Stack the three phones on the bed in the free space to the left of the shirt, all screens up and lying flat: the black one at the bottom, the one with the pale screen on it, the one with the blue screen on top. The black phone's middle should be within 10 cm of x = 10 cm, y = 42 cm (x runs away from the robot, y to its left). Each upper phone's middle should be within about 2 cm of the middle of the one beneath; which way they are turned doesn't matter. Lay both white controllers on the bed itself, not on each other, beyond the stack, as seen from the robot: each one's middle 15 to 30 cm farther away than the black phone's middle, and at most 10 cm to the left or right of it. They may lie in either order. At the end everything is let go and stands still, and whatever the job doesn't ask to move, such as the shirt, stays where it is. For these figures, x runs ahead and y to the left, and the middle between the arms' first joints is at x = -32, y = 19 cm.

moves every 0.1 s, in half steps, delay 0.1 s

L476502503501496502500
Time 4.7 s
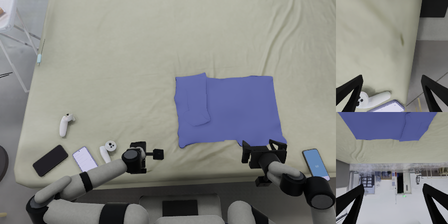C565 R569695310498561579400500497089e608711220 L460765311500600498504498400089e407676257

L452504499499492502500
L430506502499488502500
L427508498497486503500
L427510494497486503500e499470475
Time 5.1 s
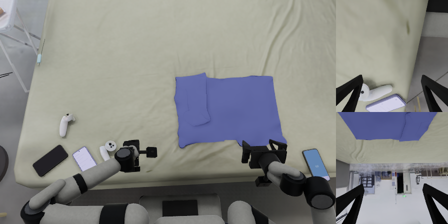C565 R569695310498561579400500497089e608711220 L451765313499600499509500400089e406673254

L430510495499488502500e502470477
L430504502499488504500
L430502504499488502500
L431504499499488502500
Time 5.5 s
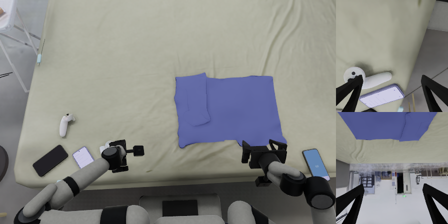C565 R569695310498561579400500497089e608711220 L437766313497600499517499401089e405668249

L430506495497486503500
L432510495496486501500
L432510495496488501500
L431510493496488501500
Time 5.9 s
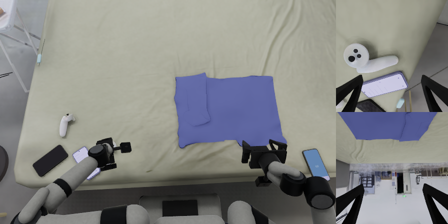C565 R569695310498561579400500497089e608711220 L422766315494600499524501403089e405666246

L433510492496486501500
L434510494496486501500
L434512494496488501500
L435512492494488502500
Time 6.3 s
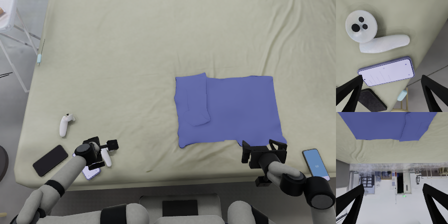C565 R569695310498561579400500497089e608711220 L408766317492600499532502405089e405666245

L436512489494486502500
L437512491494486500500
L435512492494488500500
L438512493496488501500
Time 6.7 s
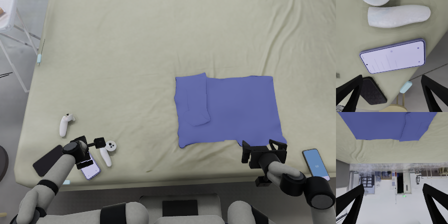C565 R569695310498561579400500497089e608711220 L393767317490599498540502409089e404666246

L442512494496488499500
L442514494496488499500
L443514496494488500500
L444518495493490498500
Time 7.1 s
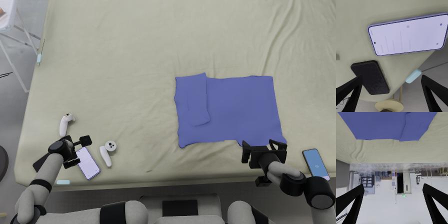C565 R569695310498561579400500497089e608711220 L378767318488599496548503412089e404668247

L445516497496490499500
L441516496496490501500
L441516496494490500500
L443518498494490500500
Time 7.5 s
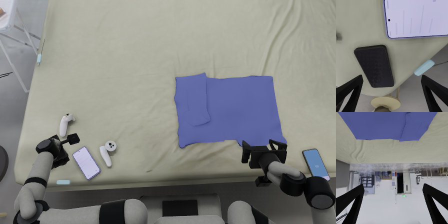C565 R569695310498561579400500497089e608711220 L365767319487599495555503417089e403672251

L445518497494490500500
L445522497494490500500
L451524496494490500500
L474524495495494497500
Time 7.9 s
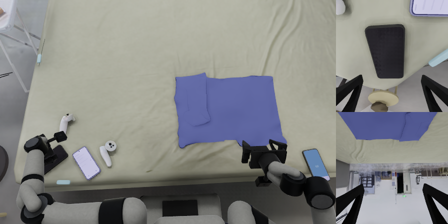C565 R569695310498561579400500497089e608711220 L351768320486599493562503422089e404678256

L488532495495498497500
L486534496496496499500
L486534494496496499500
L492532494495496497500
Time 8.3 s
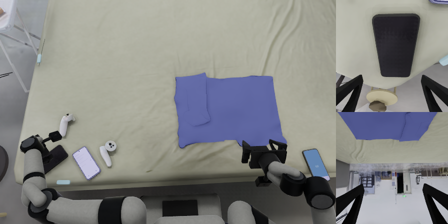C565 R569695310498561579400500497089e608711220 L345771320485599492565504424089e404684260

L500524494495498497500
L507524494
L507524494
L506524492
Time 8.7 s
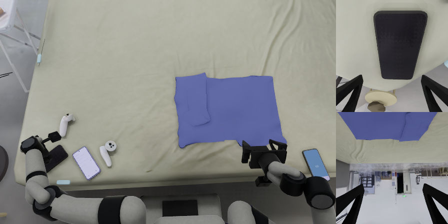C565 R569695310498561579400500497089e608711220 L343774320485599491566503425089e405687262

L508524493
L507522494
L505520494
L505520494
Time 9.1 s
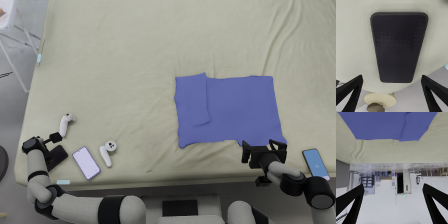C565 R569695310498561579400500497089e608711220 L344776320486599490566502425089e406689263

L505516494
L505514496
L505510496
L505510494
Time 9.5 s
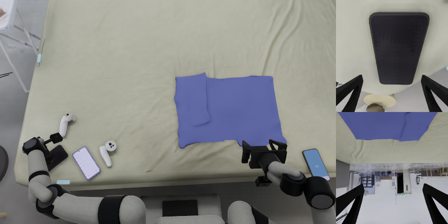C565 R569695310498561579400500497089e608711220 L344778320486599490566502425089e406690263

L505510494
L505510494
L503508495
L501504498
L504504499
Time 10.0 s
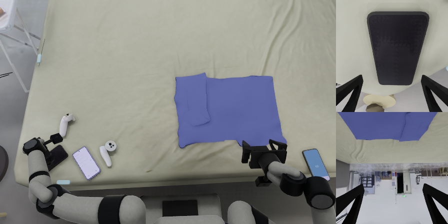C565 R569695310498561579400500497089e608711220 L344778320486599490566501425089e406690263

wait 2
L505500494
L512498490
L507506496
L490508495
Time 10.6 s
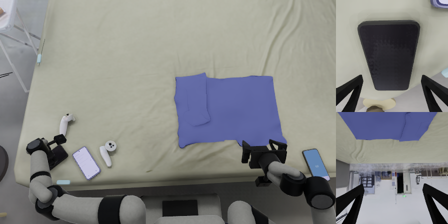C565 R569695310498561579400500497089e608711220 L347780319488599489565499424089e406690262

L493514498
L498516501
L502512506
L499506504
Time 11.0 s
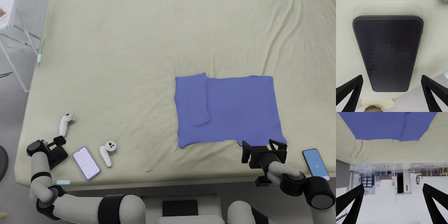C565 R569695310498561579400500497089e608711220 L346783318487598488566500425089e406691263

L497506503
L497508503
L499510504
L499510504
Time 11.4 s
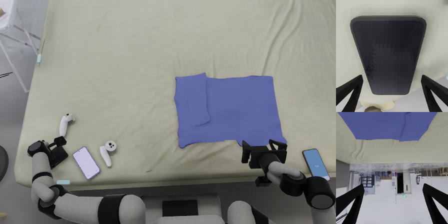C565 R569695310498561579400500497089e608711220 L346784318487598488566500425089e406692263

L499504504
L497500503
L497498503
L497498503
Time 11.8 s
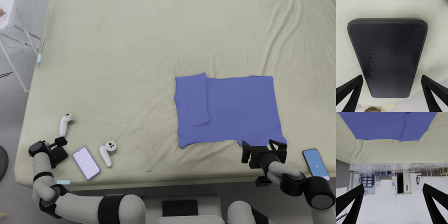C565 R569695310498561579400500497089e608711220 L346786318487598489566500425089e406693264

L499498504
L499498504
L499498504
hold
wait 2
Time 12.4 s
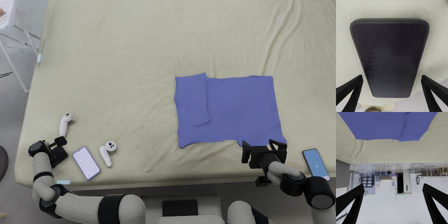C565 R569695310498561579400500497089e608711220 L346785318487598489566501425089e406693264

hold
L496500501
L494502502
L496508501
L501516498
L505518496
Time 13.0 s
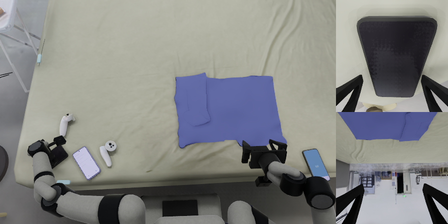C565 R569695310498561579400500497089e608711220 L344786319486598490566502425089e407695265

L505516494
L503512495
L501510498
L501506498
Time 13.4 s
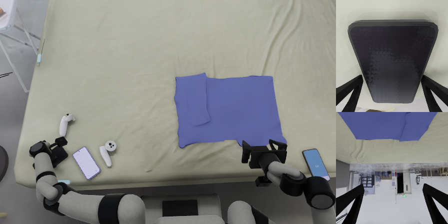C565 R569695310498561579400500497089e608711220 L345788319486598490566501425089e408696266

L501504498
L501502498499498498476
L501500498499498498476
L501502498498498501485
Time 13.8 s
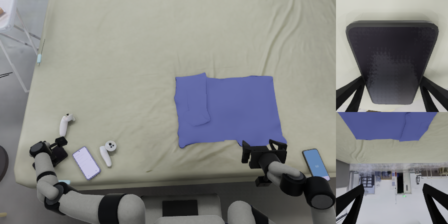C565 R569695310498561579400500497089e608711220 L345789319486599490566501425082e408697266

L501502498498500501485
L501500498499500498485
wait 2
L501494498
L501488498
L502472499
L499456498
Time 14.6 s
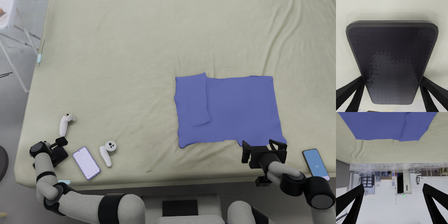C565 R569695310498561579400500497089e608711220 L346789319487599489565500424082e407696265

L492434502
L483416505503496503490
L482438503504496505490
L488468501
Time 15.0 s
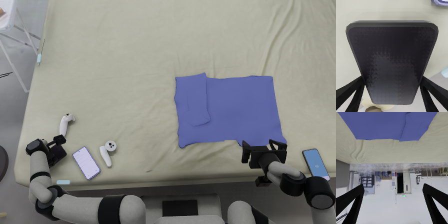C565 R569695310498561579400500497089e608711220 L346779319488599489566500424082e405690262

L496492499
L496494501
L494492502
L496494501
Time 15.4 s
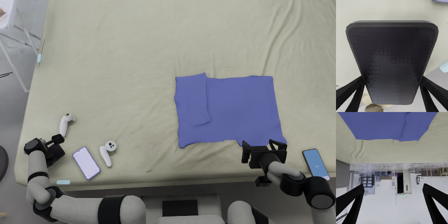C565 R569695310498561579400500497089e608711220 L346778318487599489566500425082e405688261

L496494501
L495492504
L495494504
L496496501
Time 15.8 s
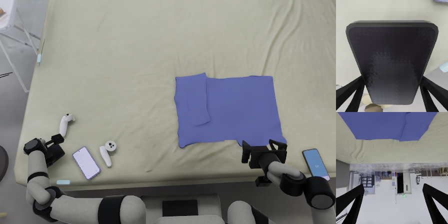C565 R569695310498561579400500497089e608711220 L346777318487599489566500425082e405688261

hold
hold
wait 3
L515484502500502500490
L528468502500504500490
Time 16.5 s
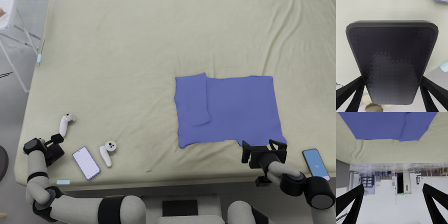C565 R569695310498561579400500497089e608711220 L346777318487598489566500425082e405686261

L545466506502506499490
L556472505
L565486502500504500490
L570494503500506500490
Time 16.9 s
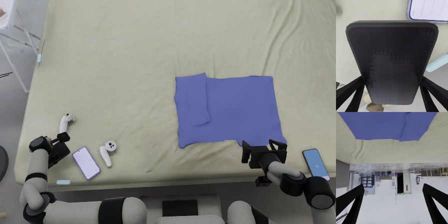C565 R569695310498561579400500497089e608711220 L356772319486599490564501423082e404679256

L570496505500506500490
L568496505502506499490
L568496505502506499490
L570498503500506500490
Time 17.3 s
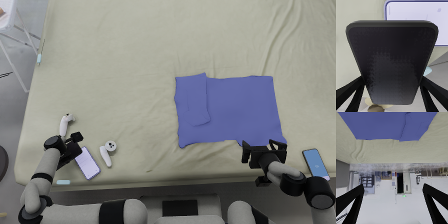C565 R569695310498561579400500497089e608711220 L371771320486599491560501420082e404675253

L570500505500506500490
L571500506502506499490
L573500506501506498490
L574500503499506498490
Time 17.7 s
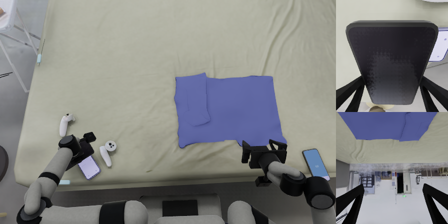C565 R569695310498561579400500497089e608711220 L384771320485599492557502418082e404673252

L574500505500506500490
L577500507500506500490
L582502509501508498490
L581502508501508498490
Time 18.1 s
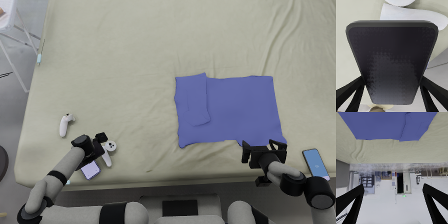C565 R569695310498561579400500497089e608711220 L398770320484598492555502416082e405672253

L579504506499508498490
L581504508499508498490
L584502509501508498490
L583502507501508498490
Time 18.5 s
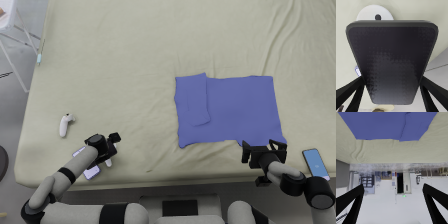C565 R569695310498561579400500497089e608711220 L412771321484598493551502414082e406674256

L581504506499508498490
L583506505499508496490
L583506507501508498490
L583508505501508498490
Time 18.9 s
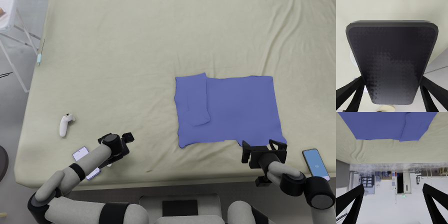C565 R569695310498561579400500497089e608711220 L426771322484598494548503412082e407678261

L584516503499508496490
L584522501499508496490
L581532499499508498490
L578542496497508497490
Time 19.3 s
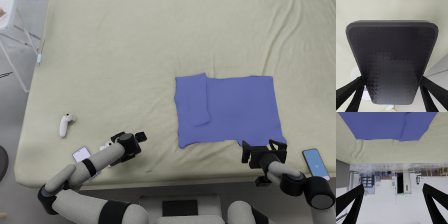C565 R569695310498561579400500497089e608711220 L440773324483599497544504411082e411683267

L563554494497508497490
L543558498499506498490
L524552497
L518544497498504499490e515522514
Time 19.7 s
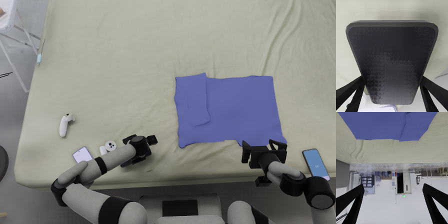C565 R569695310498561579400500497089e608711220 L450782323485599496541503409082e414692272

L512534499e512510511
L513520502
L513512502
L515512500
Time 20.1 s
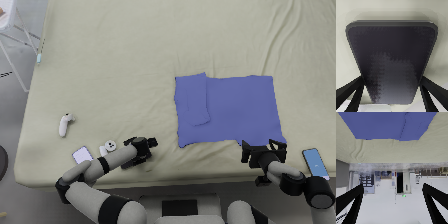C565 R569695310498561579400500497089e608711220 L450788323483598495540502409082e416695274

L513512500501502498514
L513508500501502498509
L515506500499502496507
L513504500
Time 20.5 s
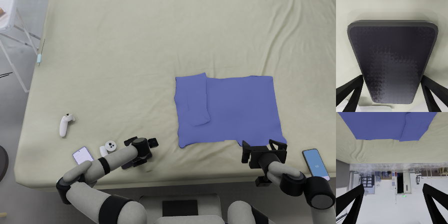C565 R569695310498561579400500497089e608711220 L450788323483598496540503408088e416695274

L514498498
L514494498
L510470497e502468506
L508444498e499448502
L504458507
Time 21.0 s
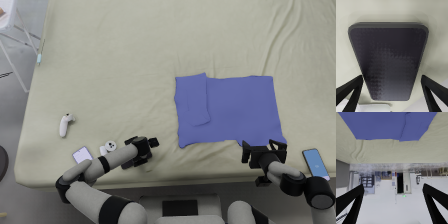C565 R569695310498561579400500497089e608711220 L451785323485599495540502408089e416693274

L501486502
L501504489
L503506489
L501506489
L501506489
L502506491
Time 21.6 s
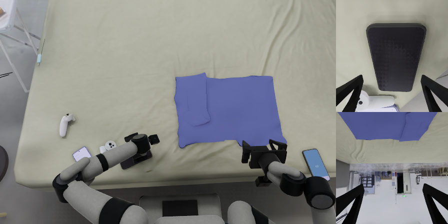C565 R569695310498561579400500497089e608711220 L452780325484599498539504408089e416688275

L502504493
L503502495
hold
hold
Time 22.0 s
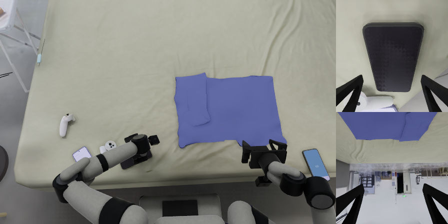C565 R569695310498561579400500497089e608711220 L452780324485599497539503408089e416688274

L492478502503492495467
L483456507507486490467
L457450523514480490480
L438460531514478492500
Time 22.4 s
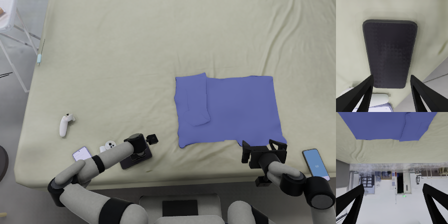C565 R569695310498561579400500497089e608711220 L451776324491600497545501411055e413687271

L433478526512478490500
L434484525513480488500
L431490528516480489500
L427494528514478492500
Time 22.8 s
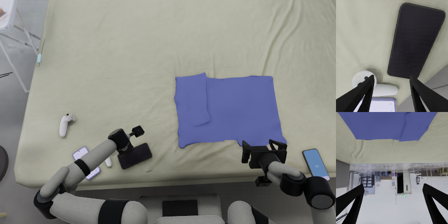C565 R569695310498561579400500497089e608711220 L439771329500600504558503419054e407682263

L425498528514478492500
L425498530514478492500
L425496530517478493500
L425496530517478493500
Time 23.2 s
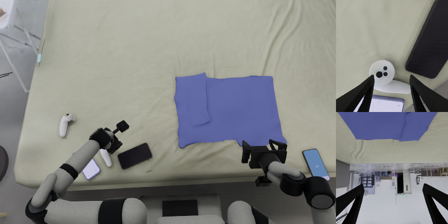C565 R569695310498561579400500497089e608711220 L426770334507599513570505428054e404680257

L427496530517478493500
L425496530517476495500
L427496530517476495500
L427496530515478496500
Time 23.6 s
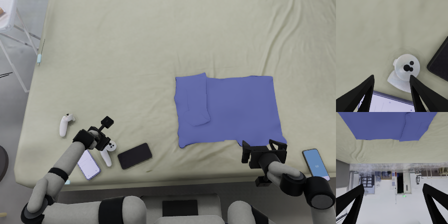C565 R569695310498561579400500497089e608711220 L413770339511596525580506441054e403679254

L425496530518478497500
L428494531518478497500
L427496530518476497500
L428494531518476497500
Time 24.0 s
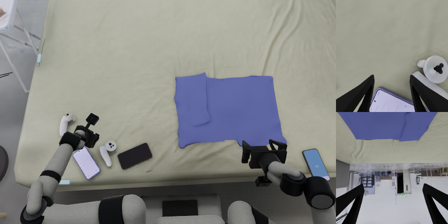C565 R569695310498561579400500497089e608711220 L399770344511592537589507455054e402680253

L427496530518478497500
L430496531518478499500
L434496530518478499500
L439498532518478499500
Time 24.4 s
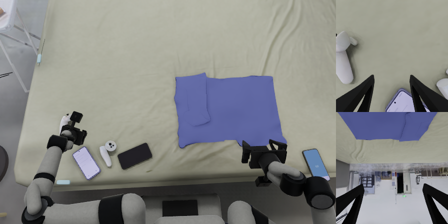C565 R569695310498561579400500497089e608711220 L384770349506587548595509471054e402683254

L435498534518478499500
L437498533520478498500
L439498532518478499500
L444500529517478501500
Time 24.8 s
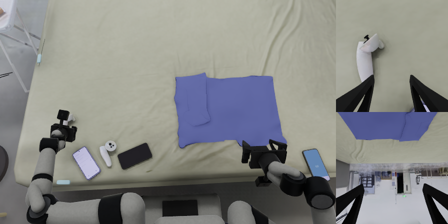C565 R569695310498561579400500497089e608711220 L371769354500581559599510487054e402688256

L465498523513486500500
L474498518510490499500
L470496519511490501500
L470496517509490502500
